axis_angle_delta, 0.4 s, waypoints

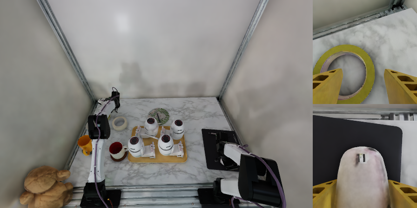R 175 -439 24, 2 -58 -82, -100 -4 0, 61. L 582 429 51, 28 69 -66, 92 -39 -1, 54. Camera -116 -2 841, 69 1 -72, -1 -100 -2

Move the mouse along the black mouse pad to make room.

right position: 0.0 0.0 0.0; rotation: -0.21 -0.98 0.00 0.1; gripper: 2.0
left position: 0.1 -0.1 0.1; rotation: -0.39 -0.81 -0.43 0.7; gripper: 5.5
